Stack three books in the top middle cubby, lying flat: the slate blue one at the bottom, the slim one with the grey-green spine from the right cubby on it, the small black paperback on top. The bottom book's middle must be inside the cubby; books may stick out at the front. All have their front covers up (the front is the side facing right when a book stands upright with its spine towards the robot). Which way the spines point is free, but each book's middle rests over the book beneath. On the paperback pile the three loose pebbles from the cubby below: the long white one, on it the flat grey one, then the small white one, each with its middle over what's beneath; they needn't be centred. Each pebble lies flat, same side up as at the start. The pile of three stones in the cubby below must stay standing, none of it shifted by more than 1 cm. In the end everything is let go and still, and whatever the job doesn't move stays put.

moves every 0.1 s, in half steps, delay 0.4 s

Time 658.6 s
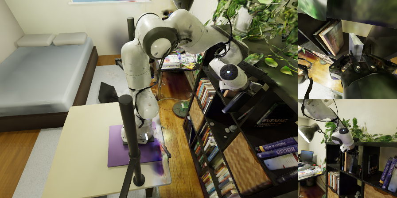C546 R647646408569563536546500411026e506554382

R481498511493490490490
R467492523485480476490
R437490522479474471490
R411490517476472472490
R400488512477474477490
R382490505477476480490
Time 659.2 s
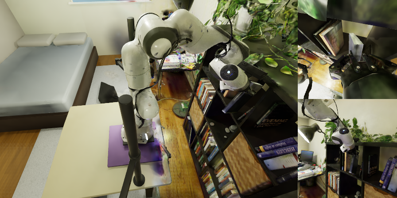C546 R647646409570562537548498412026e506554382

R370490501477474480490
R369490500477476480490
R366492498477474477490
R366494498474472475490
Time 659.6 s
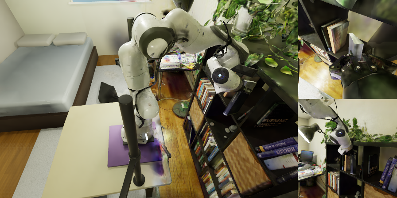C546 R642646411572558539557484419026e503553381

R391490497480476477490
R402486500481474473490
R412484503479470469490
R422486506476466462490
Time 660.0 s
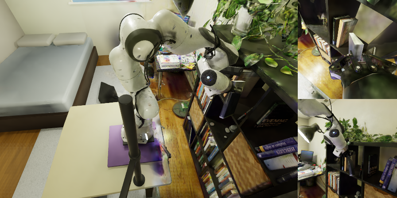C546 R627649411570558541566469432026e491553377

R431488508476464459490
R444488510480464457490
R457488513483464454490
R468488516485464453490
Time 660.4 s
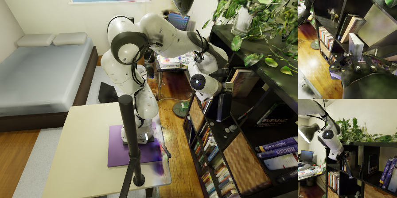C546 R615652411569557544571455446026e480554375

R475486516489464451490
R476486515494464452490
R477488513497464452490
R475496509499464452490
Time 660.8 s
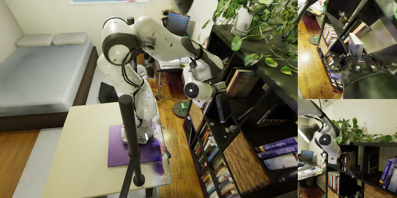C546 R609654412568551553571438467026e475555375

R471504508500462454490e531494483
R464514505501460456490e547492481
R458518503504460458490
R450526499507460458490
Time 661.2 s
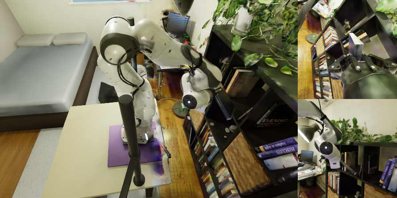C546 R606655415566539564562423483026e476555376

R446530499509462456490
R446540494509462456490
R450546492510462457490
R466554489510464457490
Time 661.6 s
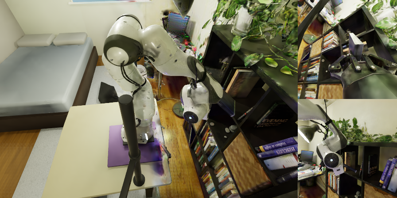C546 R602657415559528576549413493026e482554374

R477562487509464459490
R497572488509466459490
R509574492508466460490
R511552499509474469490
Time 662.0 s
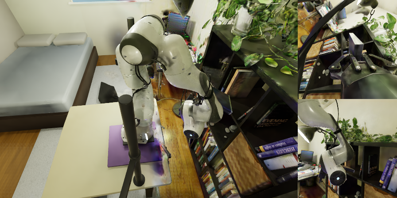C546 R592665414544514589530405500026e502554372

R522538504509480475490
R524518511508484476490
R526500515508486476490
R523490515510488477490
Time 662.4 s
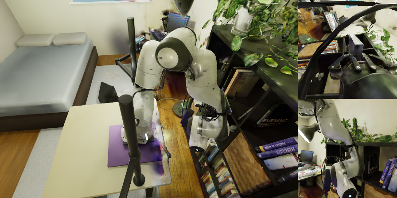C546 R591677410531507595514401503026e530562372

R517484513510490480490
R509480512511492483490
R501482511511496486490
R499482512510498487490
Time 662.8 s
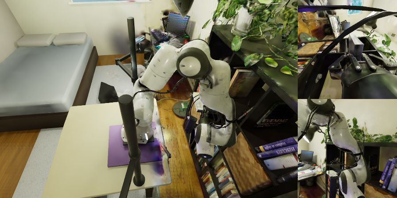C546 R595686409524506597507400504026e545571373

R497484513511500489490
R499484514511500489490
R498482516511500489490
R498476516511500489490
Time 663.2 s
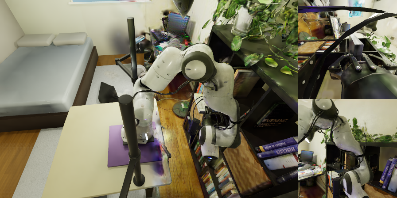C546 R599688409520505598503400505026e550575374

R496472515512502491490
R496466515512502491490
R495464514513502490490
R496464515513502490490
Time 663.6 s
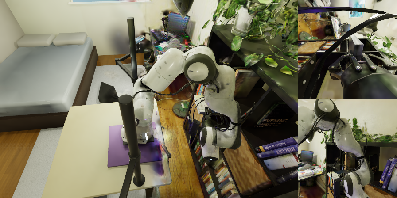C546 R599691409519505598502400505026e552577373

R496470512509502492490
R497480508505504494490
R496488505
R498490503
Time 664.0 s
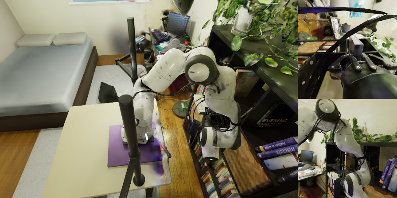C546 R599690410518503598501400503026e553578373

R498492503
R500492503
R503492502
R504492501
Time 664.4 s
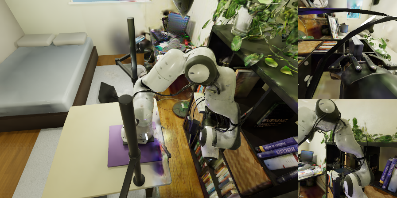C546 R599688411518500598498400500026e553578373

R504496501
hold
R503506500
R500508500
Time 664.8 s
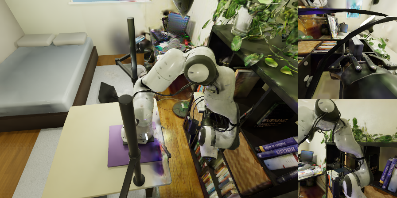C546 R598687411520499598498400499026e552577373

R500506500
R502504501
hold
hold
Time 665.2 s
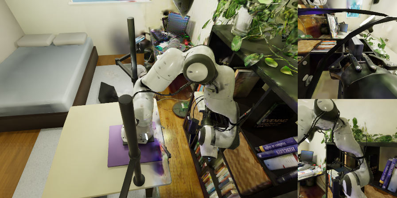C546 R599686411520499598497400499026e551576373

hold
R532504504500498503490
R560506508
R571506509502496501490
R584512509502494501490
R592520508502492501490
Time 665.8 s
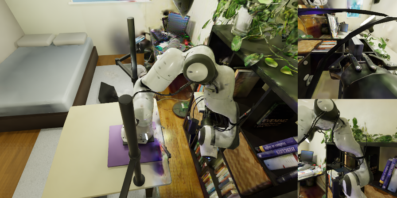C546 R599687411520499598497400500026e551576373

R582528505502494501490
R586536503502494501490
R590540501502494504490
R576538500502494504490
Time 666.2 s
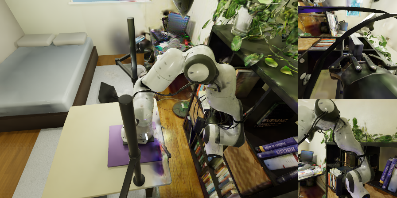C546 R608685413521499598497400500026e552577373

R582536498
R588536497
R575534497
R582536498
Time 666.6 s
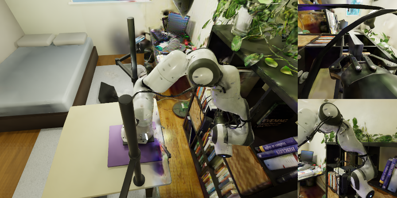C546 R620686413520499598497400499026e556581374

R588538497
R575536497
R551546496
R528558496
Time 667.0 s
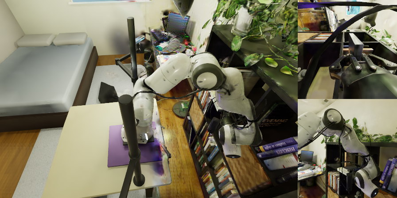C546 R631687413519499598498400500026e560587374

R511566496
R505570496
R502562497
R504554498
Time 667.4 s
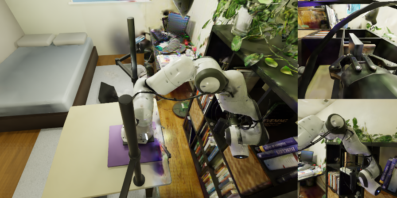C546 R640689414519500598498400500026e564592374

R506540499504498495529
R506530499502498494529
R504526498502498494529
R502530497502498497520
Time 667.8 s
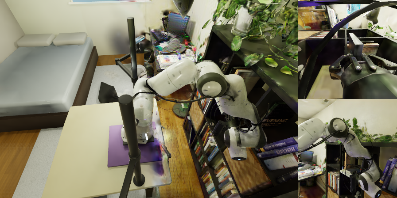C546 R640695413519500598500400500026e566596374

R500534497501498498507
R501538498
R501542498
R500540500
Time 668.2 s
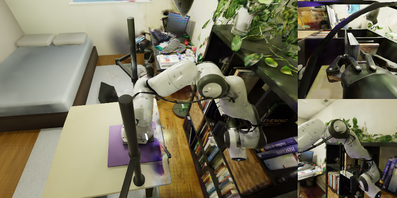C546 R641695413519498598499400498052e567597373

R500532500
R497522500
R496510499
R497500498
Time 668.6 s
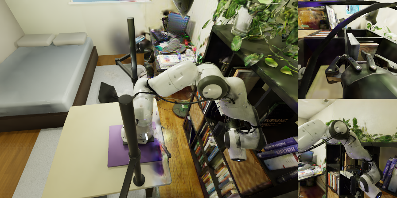C546 R641696413519497598498400498055e568599373

R470494512499508502500
R445492529498514499500
R434492537498516499500
R416488547497520500500
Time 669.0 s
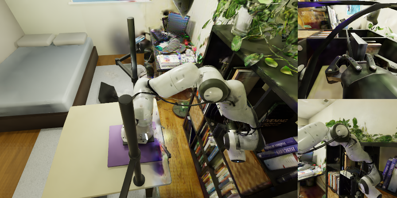C546 R641701413518498598498400498055e569602373

R406488554495520504500
R406492554492518504500
R401486557491518505500
R399480559491520505500
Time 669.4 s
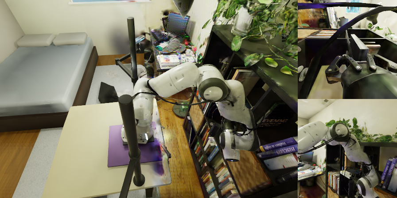C546 R638701415521496598496400496055e569601373

R402474556492520504500
R427448540492514504500
R453424522492508504500
R505430506492506504500
